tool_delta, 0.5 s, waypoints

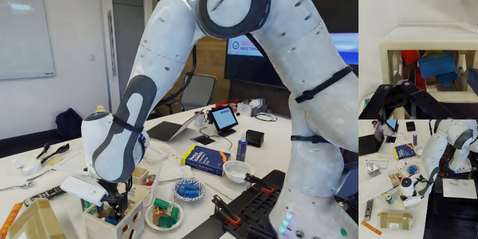R -214 528 534, 0 100 1, -91 -1 42, 72. Camera 651, 1 34 94, 100 -3 0

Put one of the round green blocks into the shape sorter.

R471483440502496469474
